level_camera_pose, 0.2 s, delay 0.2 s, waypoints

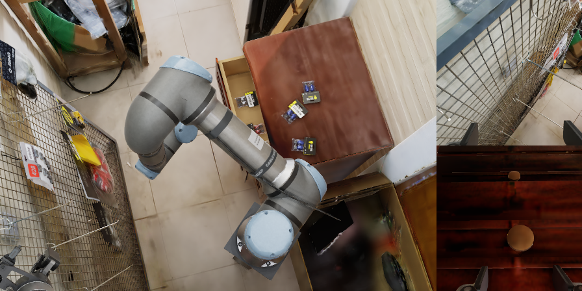R 35 1837 556, 79 58 20, -24 0 97, 70. L -392 1152 12, -39 88 29, 58 -1 82, 87. Camera 1764, 0 97 24, 100 0 0
R509959389579558520476500597070 L402788253461588529558499582087

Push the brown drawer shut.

R517959391580557520476500597069
